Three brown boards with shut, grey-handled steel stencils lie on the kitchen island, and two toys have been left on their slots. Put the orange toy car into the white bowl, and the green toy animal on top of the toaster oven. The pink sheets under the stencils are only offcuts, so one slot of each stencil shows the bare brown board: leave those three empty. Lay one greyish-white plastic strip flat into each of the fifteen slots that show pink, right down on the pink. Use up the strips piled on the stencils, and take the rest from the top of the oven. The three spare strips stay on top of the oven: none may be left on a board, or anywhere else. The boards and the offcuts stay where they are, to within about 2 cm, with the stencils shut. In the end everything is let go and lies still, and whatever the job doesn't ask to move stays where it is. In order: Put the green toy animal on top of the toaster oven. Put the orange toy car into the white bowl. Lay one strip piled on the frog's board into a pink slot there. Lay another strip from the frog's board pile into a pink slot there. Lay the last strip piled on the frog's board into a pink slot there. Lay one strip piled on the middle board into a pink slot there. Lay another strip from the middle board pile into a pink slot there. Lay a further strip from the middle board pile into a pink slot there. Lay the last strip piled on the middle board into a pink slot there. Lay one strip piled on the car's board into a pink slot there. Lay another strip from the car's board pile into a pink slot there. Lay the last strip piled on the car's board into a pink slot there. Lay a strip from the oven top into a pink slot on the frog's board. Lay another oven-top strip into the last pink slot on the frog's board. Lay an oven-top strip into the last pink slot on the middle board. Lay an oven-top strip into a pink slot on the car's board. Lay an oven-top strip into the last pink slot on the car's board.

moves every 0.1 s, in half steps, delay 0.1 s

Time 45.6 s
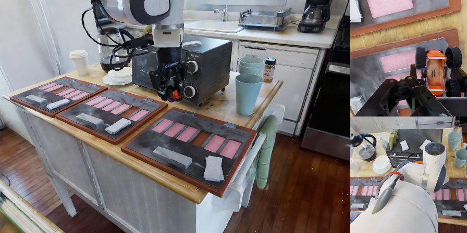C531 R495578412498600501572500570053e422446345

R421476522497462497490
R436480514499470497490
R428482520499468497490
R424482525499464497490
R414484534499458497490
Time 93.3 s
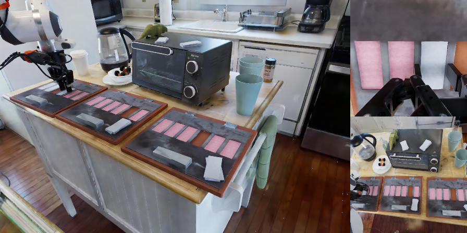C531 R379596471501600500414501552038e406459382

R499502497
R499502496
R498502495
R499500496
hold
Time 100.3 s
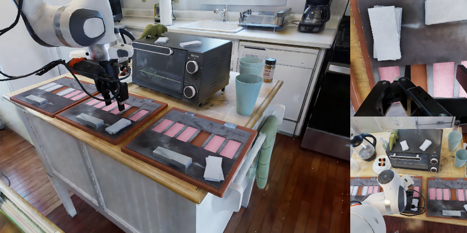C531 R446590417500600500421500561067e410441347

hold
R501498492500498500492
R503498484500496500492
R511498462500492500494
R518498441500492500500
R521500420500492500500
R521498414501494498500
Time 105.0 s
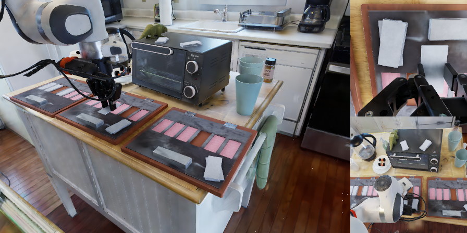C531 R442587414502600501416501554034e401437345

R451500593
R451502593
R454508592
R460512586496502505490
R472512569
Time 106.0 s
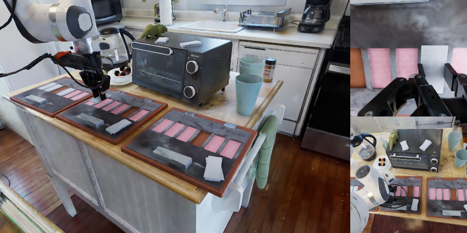C531 R427590437500600501416500554034e410443355

R501518522
R505518516
R506518513
R507520511
R507520511
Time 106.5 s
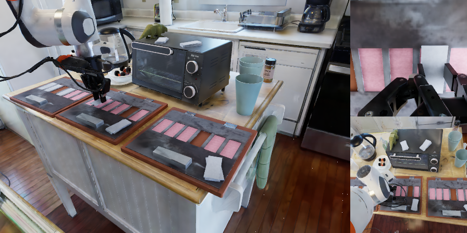C531 R426593439500600500416500554034e413446357

R507516511
R507510511
R506506513
R508504513
R508502513
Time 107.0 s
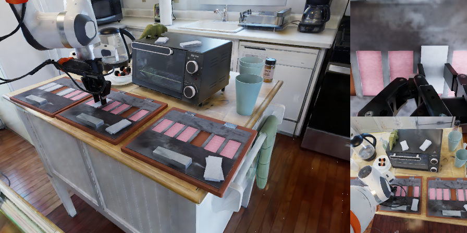C531 R426595439500600499416500554034e415447359

R507502511
R505502510
R502502505
hold
hold
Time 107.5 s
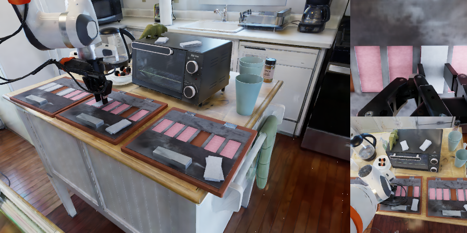C531 R427596440500600500416500554034e416448359

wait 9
R502498501
R504500501
hold
hold
hold
hold
hold
R499502502
hold
hold
hold
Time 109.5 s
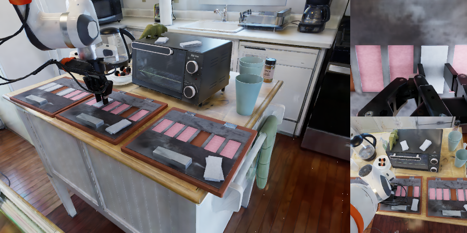C531 R427596440500600499416500554034e416448360

hold
hold
R500502500502502501514
R500504500502502501511
R500504500502500501511
R497504501502500501505
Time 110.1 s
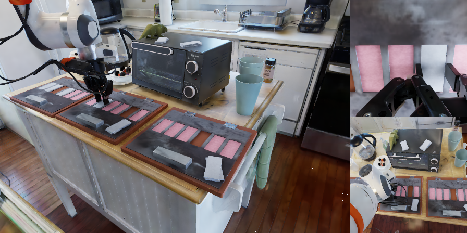C531 R427596440500600499416500555042e416448360

R497504501
hold
hold
hold
hold
R501482498500500500509
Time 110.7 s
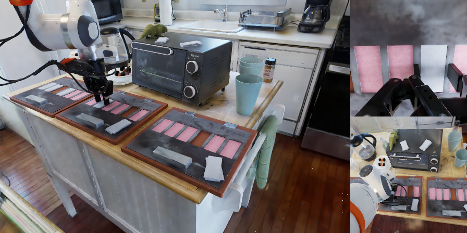C531 R427596441500600500416500555045e416448360

R502464494500500500509
R514448471500504500507
R530434445500506500500
R544440416498506499500
R552454391494506498500
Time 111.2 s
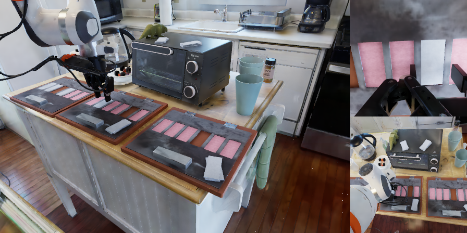C531 R429592440499600502418498557054e414446357

R551470382494506498500
R546480383494506498500
R543484388496506499500
R541486393499506497500
R542486396501506498500
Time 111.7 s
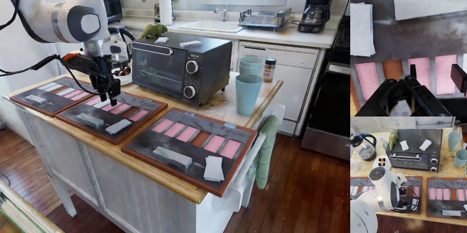C531 R440589423499600500422499563053e409441348

R542486396499506497500
R543490399499506497500
R539494405
R531496422499502497500
R525504434
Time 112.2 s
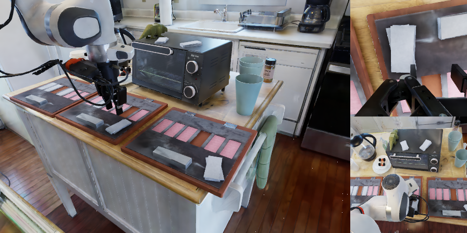C531 R448589408499600500426499567053e405438344

R518510447
R513514456
R511516462501498498500
R509516467
R507514475
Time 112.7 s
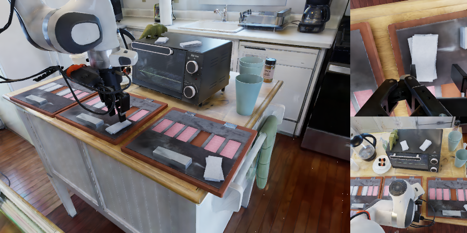C531 R452591401500600500427500568053e405438342

R503518480
R501520485
R498522489
R496522492
R496516494
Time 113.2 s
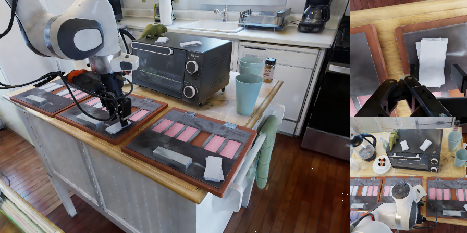C531 R453594399501600500426500567053e408439342

R495510496
R496504499
hold
hold
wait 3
R499500497500500500476
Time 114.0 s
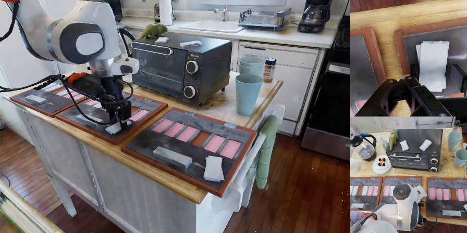C531 R453595398500600500426500567053e410440342

R501502498500500500476
R501502498500500500479
R501502498500500500488
hold
hold
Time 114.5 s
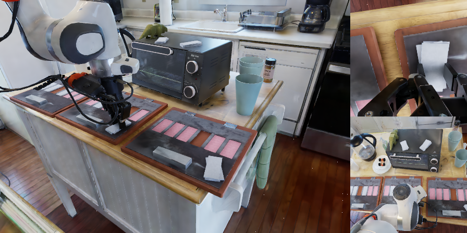C531 R453595398500600500426500567033e410440342

R498488499500500500467
R497474501500498500467
R487458525500494500467
R480444546498490499490
R472446562496486499490
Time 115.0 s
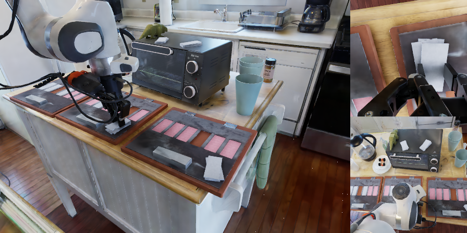C531 R452594401500600502426499567034e409439342

R468456574496484499490
R465468583496484501490
R461480588495486502490
R460488592497486503490
R461494596497486503490
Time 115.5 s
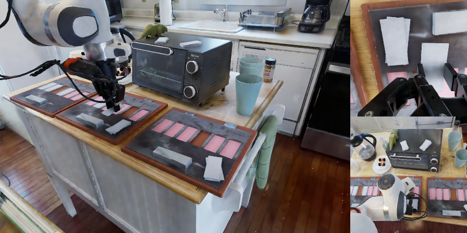C531 R445588414502600501420501560034e405438345

R464504593496488505490
R468508586496490505490
R475510574496492505490
R485520556496494505490
R492524542497496503490
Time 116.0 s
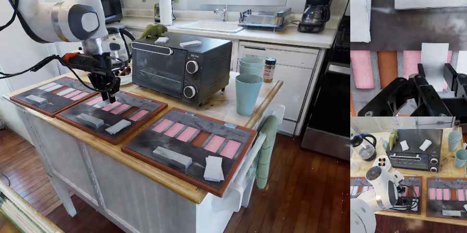C531 R439588428501600501416501554034e409441350

R498526531
R500524525
R500520523
R501514522
R502514518
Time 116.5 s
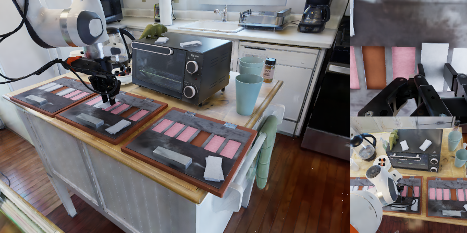C531 R436593433500600501415500552033e415445354

R505514516
R506516513
R506510513
R506506513
R506502515
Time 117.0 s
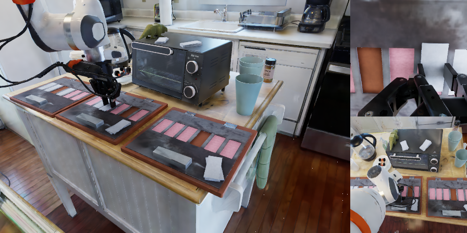C531 R436596433500600499415500552033e417447355

R506498515
R504498514
R504496514
R505498510
R504500508
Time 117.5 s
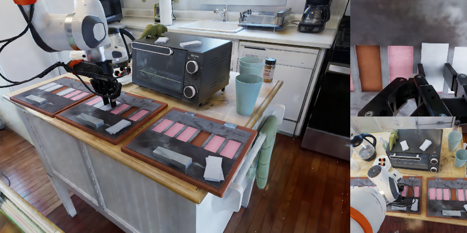C531 R436596434500600500415500552033e417447356

hold
hold
hold
hold
R499498496
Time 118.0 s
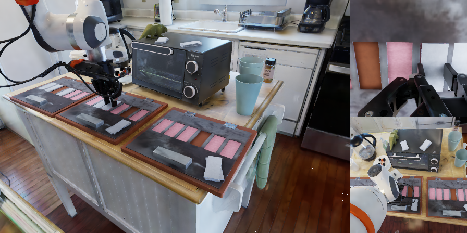C531 R437596435500600500415500553033e418448356

R499498496
R499498496
R499498496
R499498496
R499498496
R501500498498498499514
R501500498498498499511
R500500500500498500511
R502500501500500500506
hold
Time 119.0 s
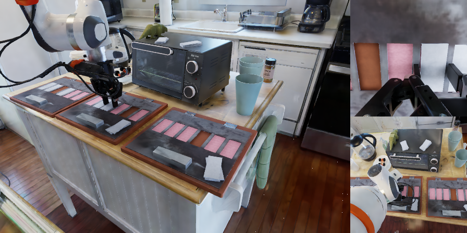C531 R437596435500600500415500552044e418448356

hold
R500500500500500500484
R498500499500500500484
R500500500500500500486
R500500500500500500495
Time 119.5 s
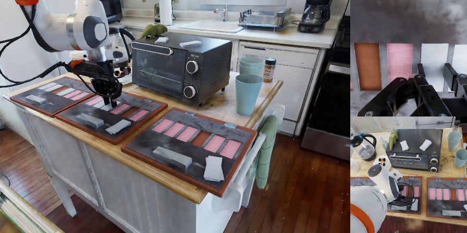C531 R437596435500600500415500552033e418448356

R500502500
R500504500
R500504500
R500504500
R500504500
R500504500
R498504499
R498504499
R498504499
R498504499
R498504499
R498504499
R499504497
R499504497
R499504497
R498500499500500500467
R498494499
R498494499
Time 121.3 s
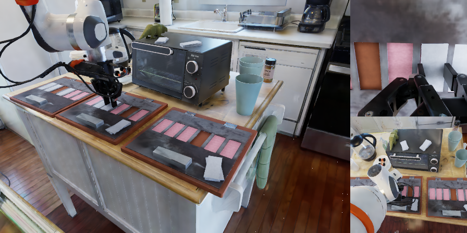C531 R437596435500600500415500552033e418448356

R498494499
R498494499
R498494499
R498494499
R498494499
R498494499
R498494499
R498494499
R498494499
R499494497
R499494497
R501496496
R501496496
R501498496
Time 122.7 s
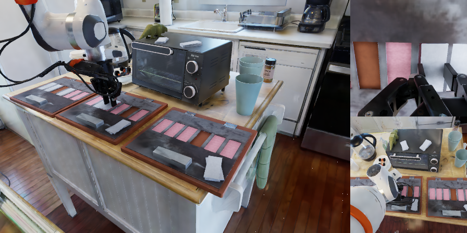C531 R436596435500600500415501552033e417447356

hold
R499502496
hold
hold
R502504501
R506504502502502501490
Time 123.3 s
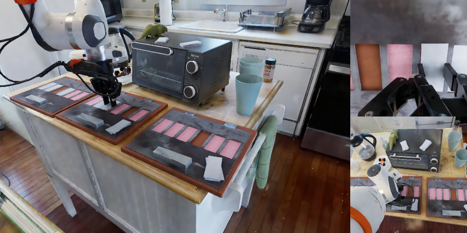C531 R436596434500600499415501553033e417447356

R506504502
R506504502
R503504503
R501504504
R501504504
R501504504
R501504504
R501504504
R501506504
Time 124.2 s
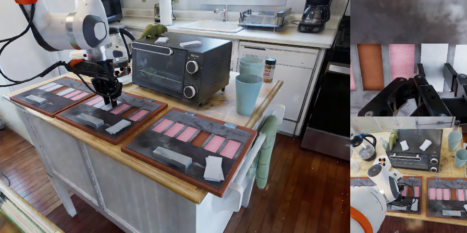C531 R437596434500600500415500553033e417447356

R499506502
R499506502
R497504501
R497502503
R499502504
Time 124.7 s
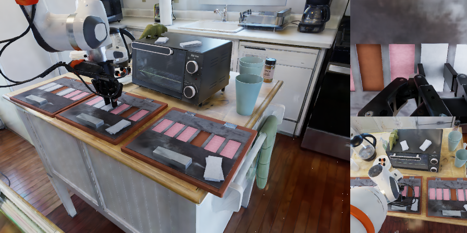C531 R437596434500600500416500554033e418447356

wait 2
R499500504
R501498504
R501498504
R501498504
R503498503
R503498503
R503498503
R503498503
hold
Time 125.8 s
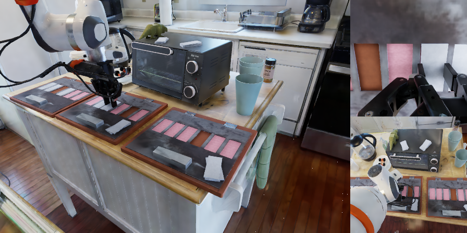C531 R437596435500600500415500553033e418447356

hold
hold
hold
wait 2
R501502498498500499514
R499504497498500499511
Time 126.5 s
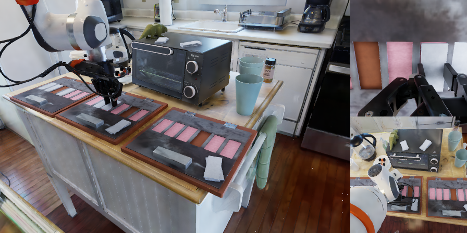C531 R437596435500600501415500553033e418448356

R501504498498500499511
R501502498500500500506
hold
hold
hold
R501500498
R498498499
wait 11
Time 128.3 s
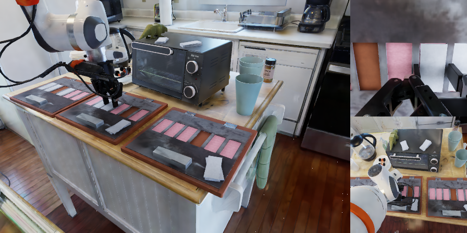C531 R437596435500600500415500553044e418448357

hold
R501498496
R501498496
R501498496
R501498496
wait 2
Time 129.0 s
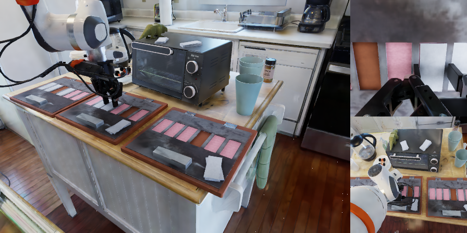C531 R437596435500600500415500553044e418448356

hold
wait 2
R500498500500500500482
R500500500500500500482
R500500500500500500485
R500500500500500500494
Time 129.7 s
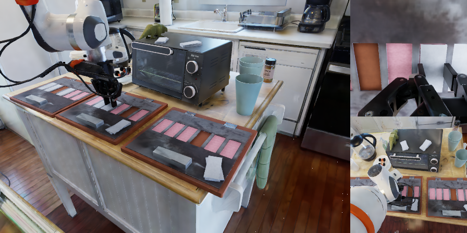C531 R437596435500600500415500553030e418448356

R500504500
R500506500
R500506500
R499506502
R501504503
R501504503
R501504503
R501504503
R501504503
R501504503
R501504503
R501504503
R499504502
R499504502
R497504501
R497490501500500500526
